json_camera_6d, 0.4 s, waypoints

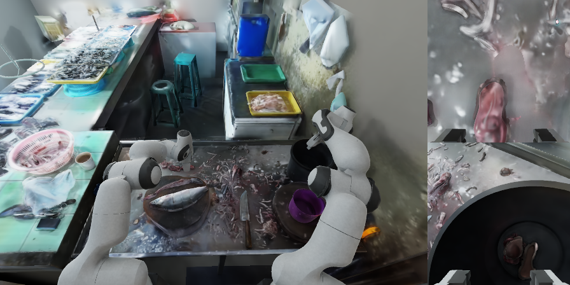R 583 21 1150, -32 66 67, 77 -23 59, 46. L -176 139 1316, -2 68 73, 6 73 -68, 53. Camera 1129, 1 -68 -73
{"right": {"position": [0.583, 0.021, 1.150], "rotation": [-0.549, -0.713, 0.437, 0.771, -0.229, 0.595], "gripper": 0.046}, "left": {"position": [-0.176, 0.139, 1.316], "rotation": [0.998, -0.036, 0.056, 0.065, 0.729, -0.681], "gripper": 0.053}}

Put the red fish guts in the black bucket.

{"right": {"position": [0.581, 0.029, 1.141], "rotation": [-0.539, -0.709, 0.455, 0.768, -0.191, 0.611], "gripper": 0.047}, "left": {"position": [-0.176, 0.139, 1.316], "rotation": [0.998, -0.038, 0.056, 0.066, 0.730, -0.681], "gripper": 0.055}}
